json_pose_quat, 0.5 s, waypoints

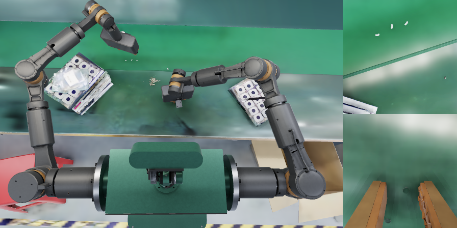R 408 -47 12, 0 0 -100, -18 98 0, 18. L 601 188 156, 23 -8 -97, -34 -94 -1, 71. Camera -45 -5 1122, 33 -1 -94, 0 -100 1
{"right": {"position": [0.408, -0.047, 0.012], "rotation": [0.001, -0.088, 0.996, 0.000], "gripper": 0.018}, "left": {"position": [0.601, 0.188, 0.156], "rotation": [0.018, 0.978, -0.170, 0.119], "gripper": 0.071}}

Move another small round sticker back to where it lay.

{"right": {"position": [0.407, -0.048, 0.026], "rotation": [0.000, -0.088, 0.996, -0.001], "gripper": 0.000}, "left": {"position": [0.602, 0.190, 0.153], "rotation": [0.013, 0.978, -0.170, 0.119], "gripper": 0.072}}
